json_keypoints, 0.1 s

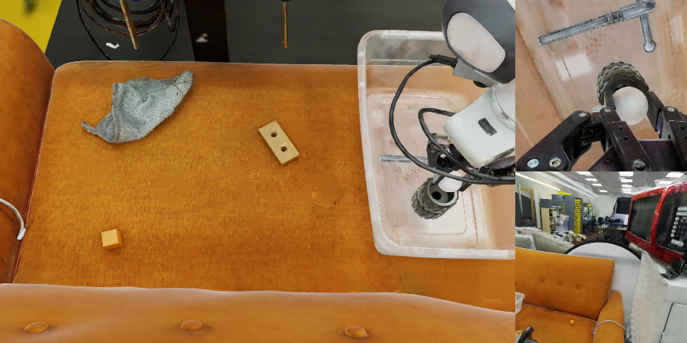R 490 410 103, -3 1 -100, 34 94 0, 35. Camera 769 104 675, -45 0 -89, 0 100 0
{"arm": {"points": [493.9, 408.7, 223.1, 480.5, 384.0, 103.3, 499.0, 435.4, 103.1]}}

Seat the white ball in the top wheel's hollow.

{"arm": {"points": [495.8, 411.3, 212.5, 489.9, 396.5, 92.5, 500.4, 425.1, 92.4]}}
